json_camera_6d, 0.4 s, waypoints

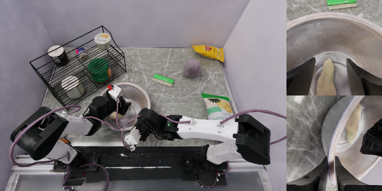R -23 135 803, -63 18 76, -53 -81 -24, 15. L -95 24 872, 61 -51 60, 78 49 -39, 61. Camera 861, 2 -51 -86
{"right": {"position": [-0.023, 0.135, 0.803], "rotation": [-0.574, 0.550, -0.606, -0.529, -0.815, -0.239], "gripper": 0.015}, "left": {"position": [-0.095, 0.024, 0.872], "rotation": [0.096, -0.707, -0.701, 0.783, 0.489, -0.385], "gripper": 0.061}}

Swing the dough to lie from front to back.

{"right": {"position": [-0.023, 0.135, 0.803], "rotation": [-0.573, 0.550, -0.607, -0.529, -0.815, -0.239], "gripper": 0.007}, "left": {"position": [-0.095, 0.027, 0.867], "rotation": [0.080, -0.713, -0.696, 0.769, 0.489, -0.413], "gripper": 0.073}}
